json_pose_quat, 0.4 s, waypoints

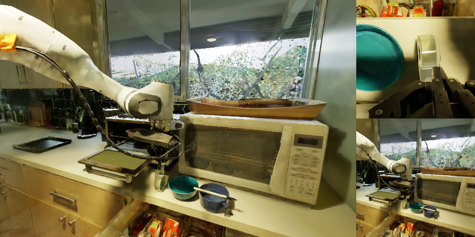R 618 -184 98, 6 9 -99, -12 99 8, 3. Camera 126 -545 411, 86 48 -18, 49 -87 0
{"arm": {"position": [0.618, -0.184, 0.098], "rotation": [0.031, -0.057, 0.997, 0.043], "gripper": 0.003}}

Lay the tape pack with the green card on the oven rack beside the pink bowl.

{"arm": {"position": [0.607, -0.159, 0.173], "rotation": [0.078, 0.037, 0.986, 0.146], "gripper": 0.000}}
